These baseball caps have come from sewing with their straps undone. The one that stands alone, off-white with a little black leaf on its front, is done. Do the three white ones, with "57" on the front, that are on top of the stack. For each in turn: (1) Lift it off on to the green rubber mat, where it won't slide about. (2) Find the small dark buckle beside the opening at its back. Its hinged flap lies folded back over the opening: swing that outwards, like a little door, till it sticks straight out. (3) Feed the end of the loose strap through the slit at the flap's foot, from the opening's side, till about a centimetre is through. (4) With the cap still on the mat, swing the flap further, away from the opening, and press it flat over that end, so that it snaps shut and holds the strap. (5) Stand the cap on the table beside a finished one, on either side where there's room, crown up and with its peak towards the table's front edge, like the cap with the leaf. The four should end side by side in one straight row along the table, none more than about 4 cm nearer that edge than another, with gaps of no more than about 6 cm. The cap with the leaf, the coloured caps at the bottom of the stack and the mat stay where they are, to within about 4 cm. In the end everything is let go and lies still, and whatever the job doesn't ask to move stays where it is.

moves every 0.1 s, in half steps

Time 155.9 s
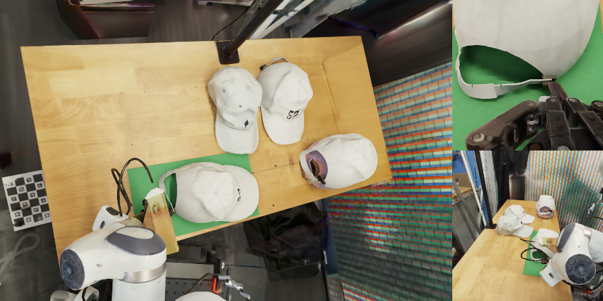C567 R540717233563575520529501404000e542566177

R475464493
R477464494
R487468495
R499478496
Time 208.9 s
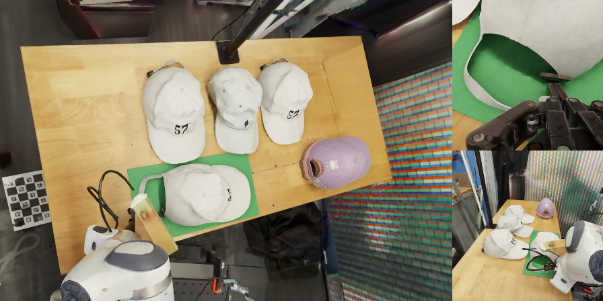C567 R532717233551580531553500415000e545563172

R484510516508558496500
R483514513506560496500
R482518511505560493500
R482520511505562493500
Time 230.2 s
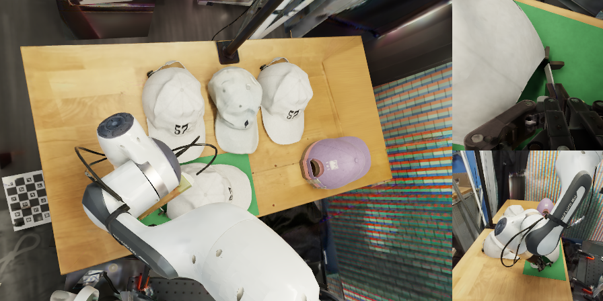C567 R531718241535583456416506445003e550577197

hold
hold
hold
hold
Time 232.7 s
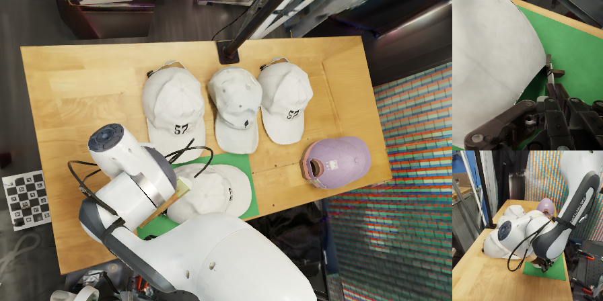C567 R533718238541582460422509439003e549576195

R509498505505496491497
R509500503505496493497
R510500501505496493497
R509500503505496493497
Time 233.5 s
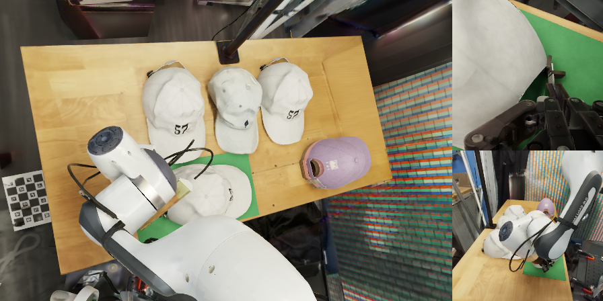C567 R533718237542582460422510438003e549575194

R506500508505498493497
R502502505504498495497
R503502503
hold
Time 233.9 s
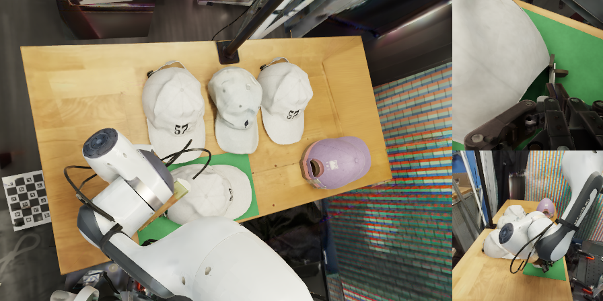C567 R534718238545581463423513437003e548575194

hold
hold
hold
hold
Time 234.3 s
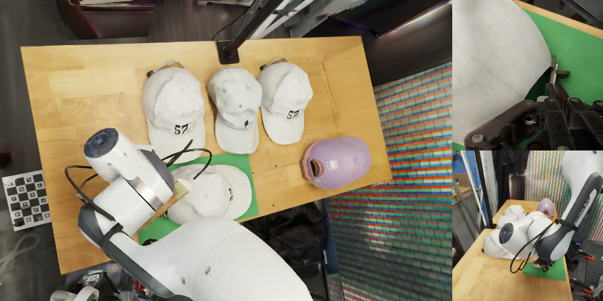C567 R534718238545581462423513437003e548575194

hold
hold
R498500499499502502497
R496502499
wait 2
R497502497
R500502494
R501502492
R501500490
R501500490
R501500492
R500498494
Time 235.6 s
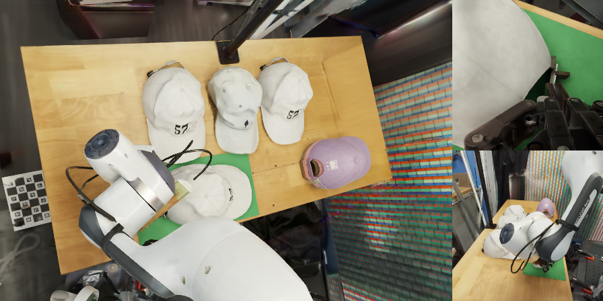C567 R534718238545581462423513437003e548575194

R500498494
R500498494
R500498494
R499498496
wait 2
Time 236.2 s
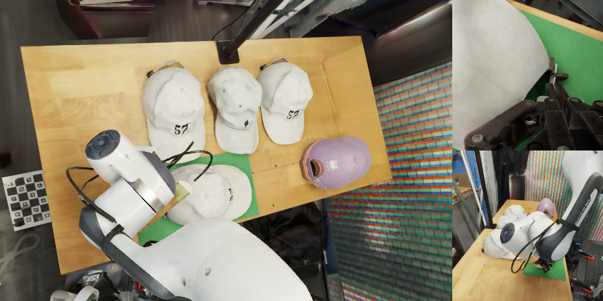C567 R534718237544581462423513438003e548575193

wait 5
R498500499
hold
hold
R498500499499502502514
R500500500499502502508
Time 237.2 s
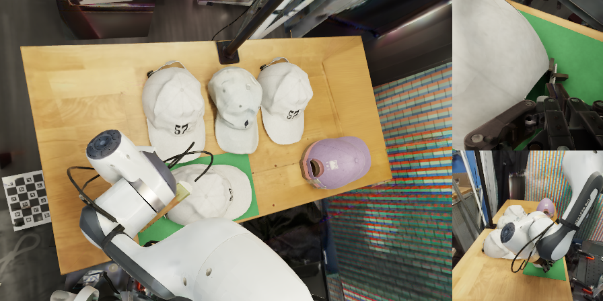C567 R534718237544581462422513438005e548575193

R501500498499500502508
hold
hold
hold
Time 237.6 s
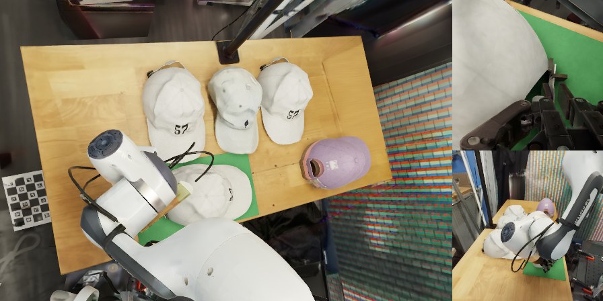C567 R534718237543582461422512438011e548575193

hold
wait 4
R496480499
R492460497
R492460497
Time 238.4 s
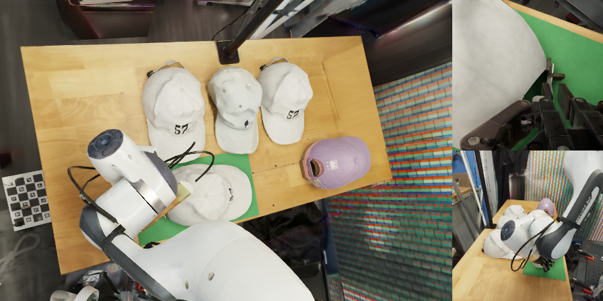C567 R534717237542582462422511438011e548574192

R499468496
R498482489501498492500
R495494483501498490500
R489500482502496488500
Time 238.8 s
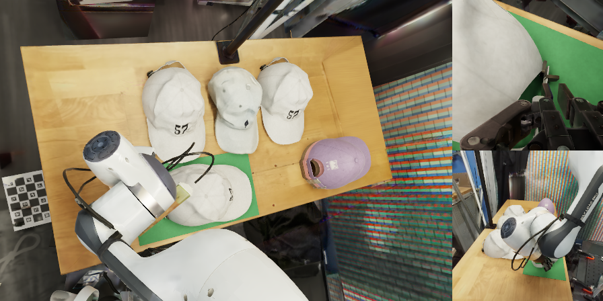C567 R532714236543583463423512438011e548572189

R488502485505496487500
R489502490507496486500
R490502492508496484500
R493500495508496484500
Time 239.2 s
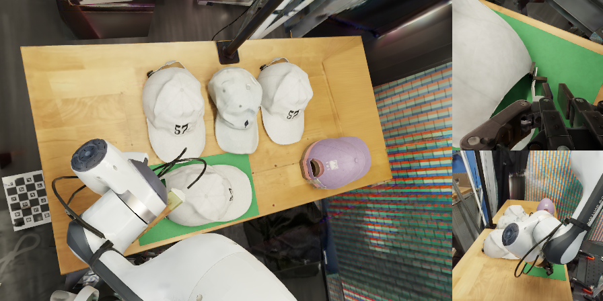C567 R530714234545582464424514437011e546572189

R498500499507496486500
R501498503506498489500
R505498504503498491500
R506498506503498491500
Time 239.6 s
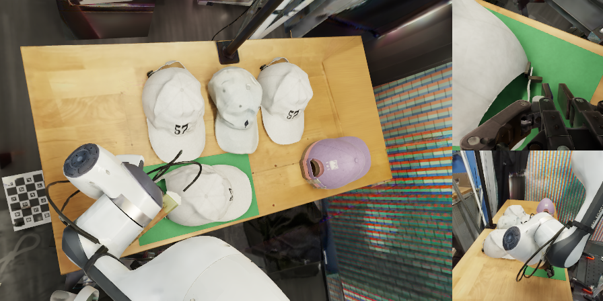C567 R529714233547581466425517436011e545572189

R506498506503498491500
R506498506503498491500
R505498504503500492500
R503500503
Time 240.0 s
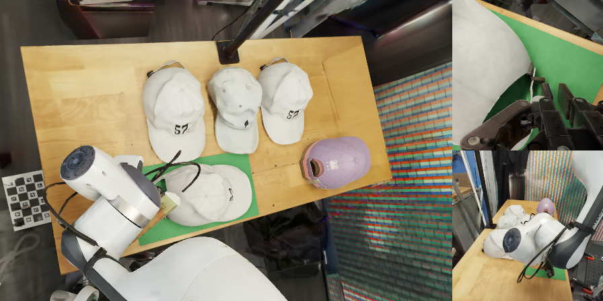C567 R529714233550580467426520436011e545572189

R501500504
R502502505
R502502505
R500502506
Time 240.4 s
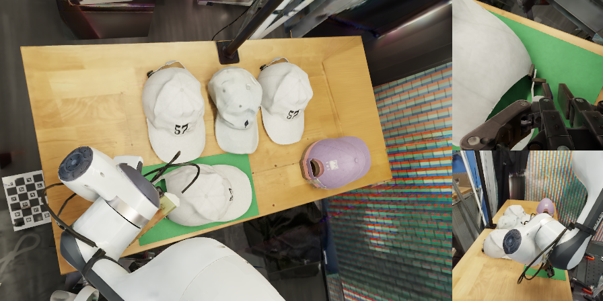C567 R530714233551580468426521436011e544572189

R498502506
R497502503
R497502501
R498504499
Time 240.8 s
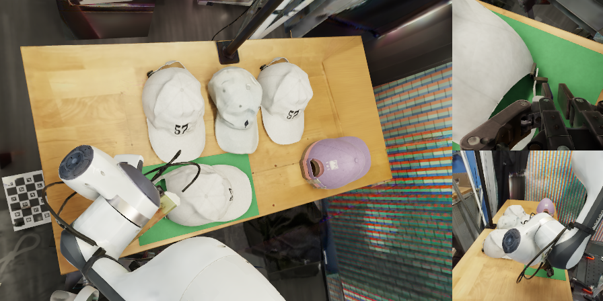C567 R530714234550580468426521437011e544572189

R498504499
R498504499
hold
hold
hold
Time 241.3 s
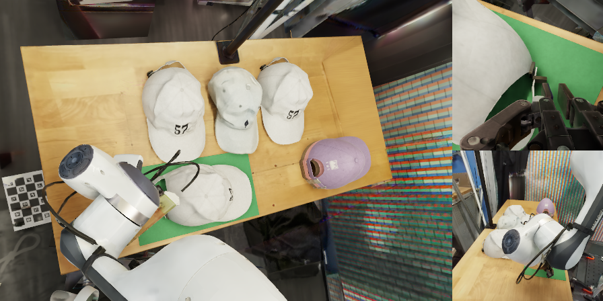C567 R529714233550580467426521437011e544572190

hold
hold
R504508501500500500489
R508516503500500500489
R511526504500500500492
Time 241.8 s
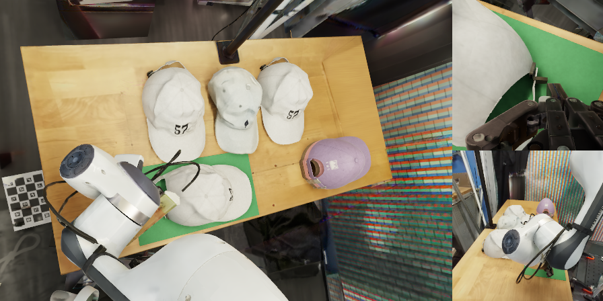C567 R530715233550580467425521437000e545573190

R513534506
R508528501
R505522493
R504514489
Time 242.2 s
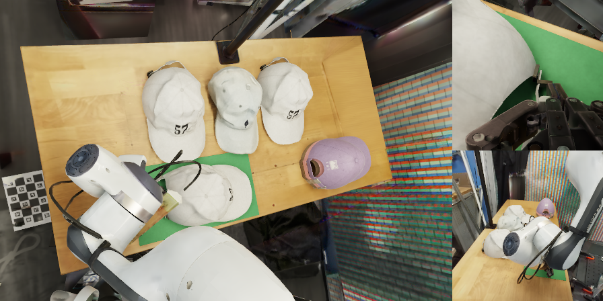C567 R532718233551579465426520436000e545574192

R505508485
R508506482
R512504479
R513502481506500502500
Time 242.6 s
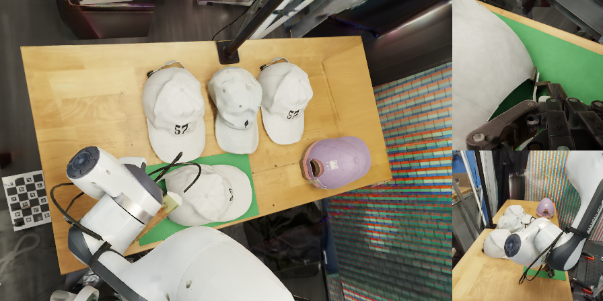C567 R532719232551579465426520436000e545574193

R515500482506502502500
R516498484508502503500
R517498489508500503500
R518496491508500503500
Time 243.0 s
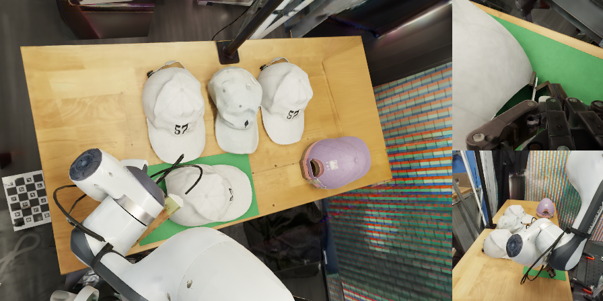C567 R534720230551578464426519436000e545574192

R517494493508500503500
R515494494508500503500
R510494495508500503500
R510494495508500503500
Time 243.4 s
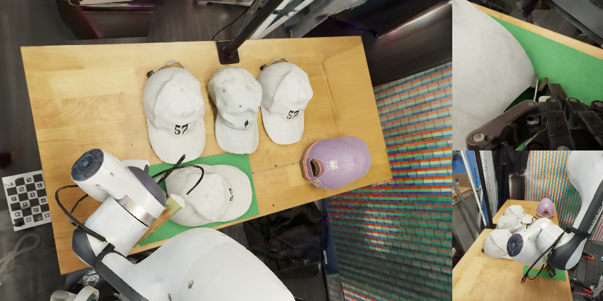C567 R534719230551578464425520436000e545574192

R508496494508500503500
R508496494508500503500
R509494493506500502500
R506494494
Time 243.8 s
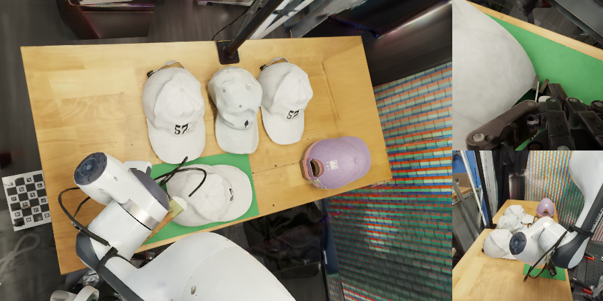C567 R535719230550580466425520437000e546573191

R503496497
hold
hold
R496502501
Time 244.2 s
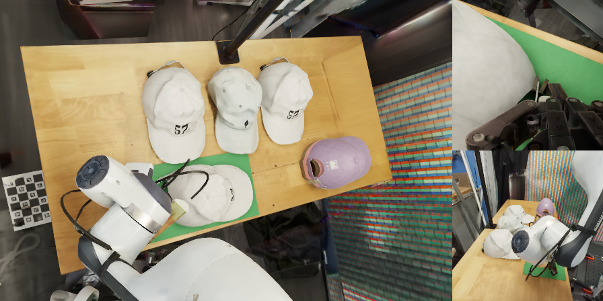C567 R536719229550580467425521437000e546572189

R496502501
R496502501
hold
hold
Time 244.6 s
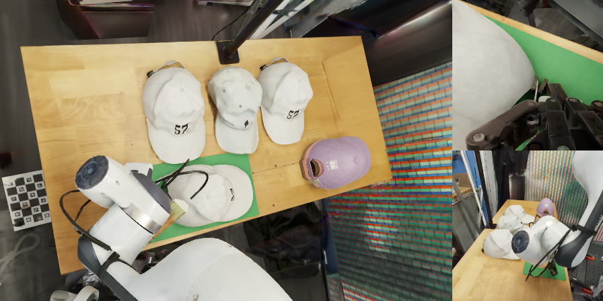C567 R535719229550580467425521437000e546572189

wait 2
R496494499498496499500
R493484495498492499500
R495484496494476498500
R499484496492460497500
R506484494489450496500
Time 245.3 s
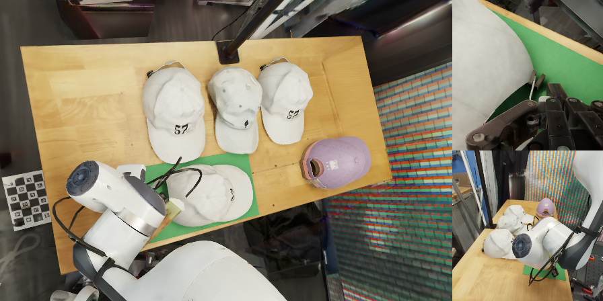C567 R534718230552580471431520431000e545572189

R509484493489444496500
R510484491487442495500
R509482493489440496500
R506482494489440496500
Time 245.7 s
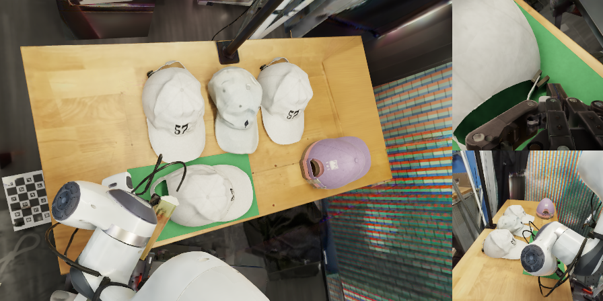C567 R535718229560577481452517414000e544571187

R506484494489440496500
R506486496491440497500
R504486495490440499500
R504486495488440498500
